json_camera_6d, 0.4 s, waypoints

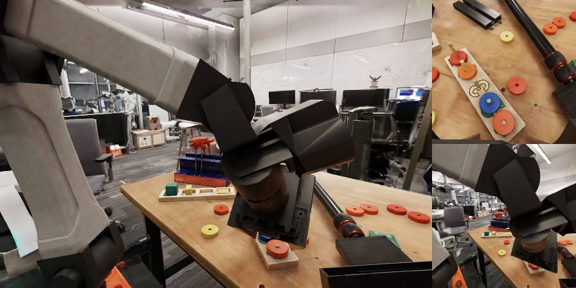R 90 153 343, 38 53 76, 87 9 -49, 58. Camera 276, -3 -98 -21
{"arm": {"position": [0.090, 0.153, 0.343], "rotation": [0.326, -0.844, 0.426, 0.866, 0.086, -0.493], "gripper": 0.058}}

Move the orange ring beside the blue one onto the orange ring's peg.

{"arm": {"position": [0.103, 0.173, 0.364], "rotation": [0.326, -0.848, 0.419, 0.864, 0.088, -0.495], "gripper": 0.058}}
